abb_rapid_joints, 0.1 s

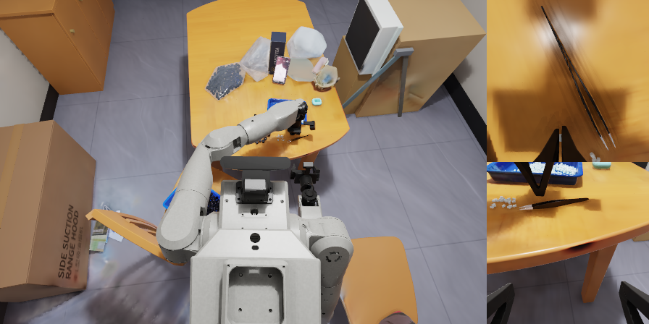R joints 31 -4 -3 126 -4 -25 -1, 454 -255 14, 94 -2 -33, -1 -100 3, 89. L joints 72 -4 -87 -50 -8 49 78, 641 -207 21, -1 0 -100, -100 9 1, 3. Camera -171 19 1249, 46 2 -89, 3 -100 -1
T_ROB_R: MoveAbsJ [30.5,-4.4,-3.3,126.3,-3.6,-25.3,-0.9], vmax, fine, tool0;
T_ROB_R: g_MoveTo 89.3;
T_ROB_L: MoveAbsJ [71.8,-4.5,-87.4,-49.9,-7.6,49.3,77.8], vmax, fine, tool0;
T_ROB_L: g_MoveTo 2.7;

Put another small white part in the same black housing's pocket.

T_ROB_R: g_MoveTo 89.2;
T_ROB_L: MoveAbsJ [72.2,-4.3,-87.4,-50.1,-7.7,49.8,77.8], vmax, fine, tool0;
T_ROB_L: g_MoveTo 0.0;
